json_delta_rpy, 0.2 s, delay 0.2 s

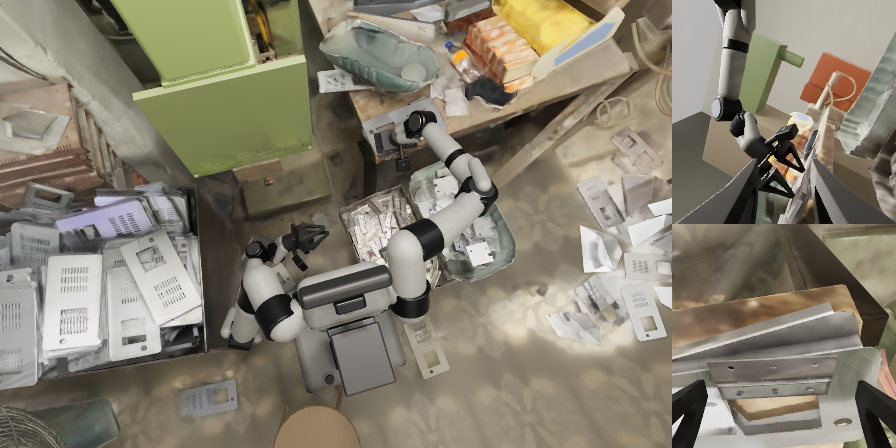R 486 -308 41, 25 1 -97, 6 100 3, 88. L 241 -5 70, -2 -95 32, -37 -29 -88, 30. Camera -88 42 1302, 27 -7 -96, -26 -97 0

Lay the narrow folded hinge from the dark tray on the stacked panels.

{"right": {"position": {"x": -21.7, "y": 17.7, "z": 0.8}, "rotation": {"roll": -0.3, "pitch": 1.5, "yaw": 2.0}, "grip": 1.00}, "left": {"grip": 0.34}}
